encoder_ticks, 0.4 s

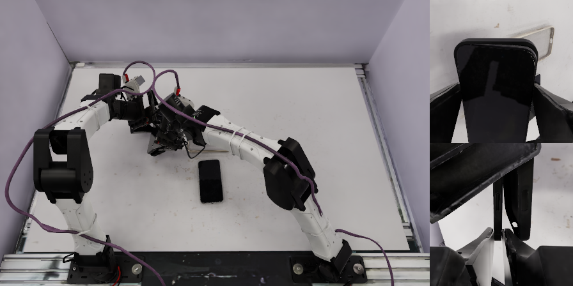R joints 51 130 116 -35 -4 62, 337 176 115, 36 54 -76, -5 -81 -59, 8. L joints 0 112 79 -27 39 -16, 427 185 89, 38 -63 -68, -7 -75 66, 76. Camera -153 1 944, 51 0 -86, 0 -100 -1
2625,3531,3364,1646,2007,2753,8,2043,3324,2952,1741,2492,1861,76

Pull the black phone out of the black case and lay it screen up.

2636,3567,3483,1527,2003,2815,0,2042,3329,2961,1726,2507,1869,35
